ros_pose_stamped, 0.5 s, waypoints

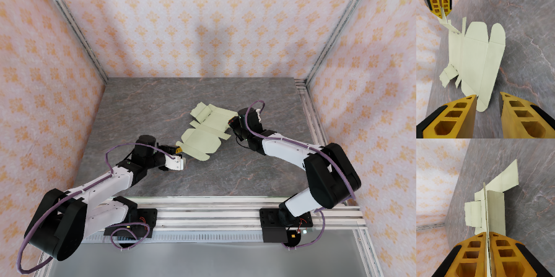R 384 -111 117, 75 28 -60, -40 -53 -74, 1. L 241 118 87, 45 -68 -58, -78 2 -63, 26. Camera -111 2 851, 49 0 -87, 0 -100 0
right_pose: {position: {x: 0.3841, y: -0.1112, z: 0.1169}, orientation: {x: -0.816, y: 0.369, z: -0.315, w: 0.314}}
right_gripper: {position: 0.0007}
left_pose: {position: {x: 0.2410, y: 0.1183, z: 0.0872}, orientation: {x: 0.531, y: -0.712, z: 0.459, w: 0.026}}
left_gripper: {position: 0.0264}

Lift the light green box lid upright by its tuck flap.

right_pose: {position: {x: 0.3840, y: -0.1112, z: 0.1169}, orientation: {x: -0.816, y: 0.369, z: -0.315, w: 0.314}}
right_gripper: {position: 0.0000}
left_pose: {position: {x: 0.2439, y: 0.1176, z: 0.0863}, orientation: {x: 0.472, y: -0.729, z: 0.493, w: -0.055}}
left_gripper: {position: 0.0275}
